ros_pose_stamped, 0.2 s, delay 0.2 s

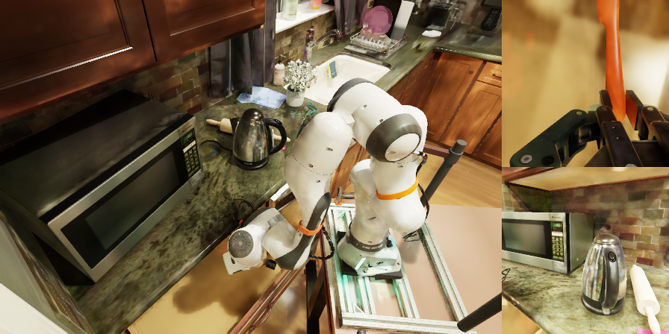R 351 74 -113, -16 -38 -91, -93 37 1, 21. Camera 344 591 843, 6 -72 -69, -100 -9 0
pose: {position: {x: 0.3513, y: 0.0739, z: -0.1130}, orientation: {x: 0.551, y: -0.807, z: 0.116, w: 0.176}}
gripper: {position: 0.0209}

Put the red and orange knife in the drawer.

pose: {position: {x: 0.3640, y: 0.0748, z: -0.1388}, orientation: {x: 0.548, y: -0.810, z: 0.117, w: 0.176}}
gripper: {position: 0.0000}
